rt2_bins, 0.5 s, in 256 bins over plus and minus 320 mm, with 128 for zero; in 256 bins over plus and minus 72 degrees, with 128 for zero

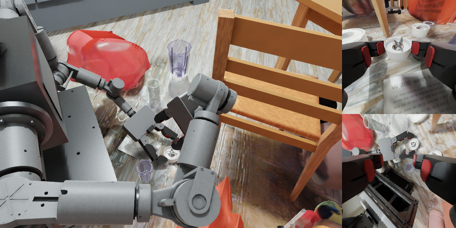R 434 -90 341, -14 52 -84, 23 -81 -53, 106. L 482 -19 29, 41 -79 -46, -90 -44 -5, 64. Camera 190 -667 1179, 27 60 -76, 91 -41 0

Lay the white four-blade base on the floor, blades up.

0 128 128 128 128 128 128 0 128 128 127 128 127 128 0
